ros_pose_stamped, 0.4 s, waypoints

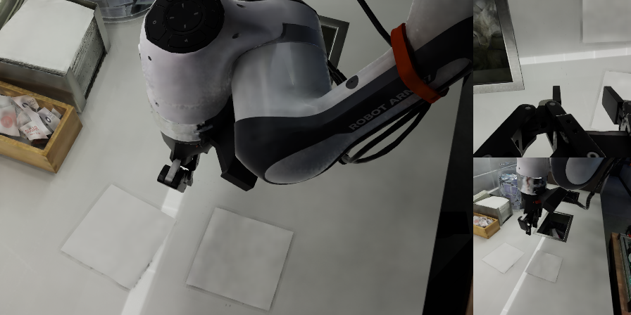R 551 165 107, 6 -5 -100, 7 100 -5, 49. Camera 368 503 907, 15 -41 -90, -94 -33 0
pose: {position: {x: 0.5507, y: 0.1652, z: 0.1066}, orientation: {x: 0.036, y: 0.999, z: -0.024, w: 0.031}}
gripper: {position: 0.0487}

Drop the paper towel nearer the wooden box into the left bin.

pose: {position: {x: 0.6241, y: 0.2112, z: 0.0296}, orientation: {x: 0.087, y: 0.996, z: 0.001, w: -0.003}}
gripper: {position: 0.0491}
